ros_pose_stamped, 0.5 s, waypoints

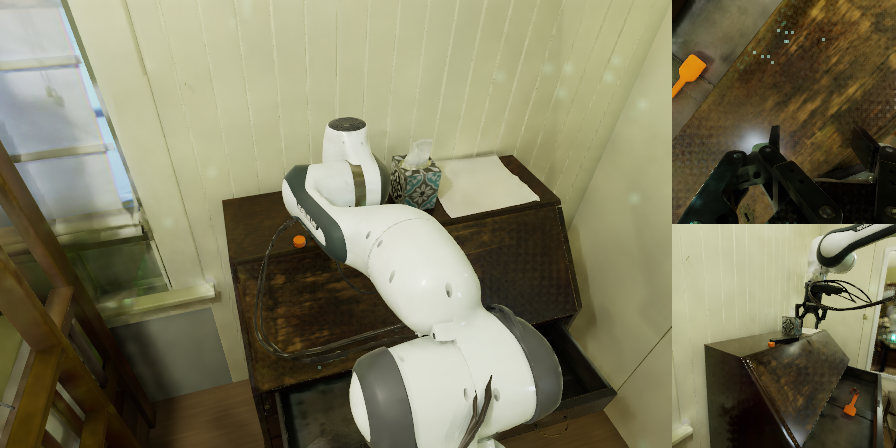R 538 95 360, 6 2 -100, 60 80 5, 67. Camera -173 157 1074, 75 -5 -66, -7 -100 1
pose: {position: {x: 0.5384, y: 0.0952, z: 0.3598}, orientation: {x: 0.314, y: 0.949, z: 0.019, w: 0.026}}
gripper: {position: 0.0665}

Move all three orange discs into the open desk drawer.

pose: {position: {x: 0.6674, y: 0.1889, z: 0.3109}, orientation: {x: 0.397, y: 0.918, z: -0.002, w: 0.001}}
gripper: {position: 0.0639}
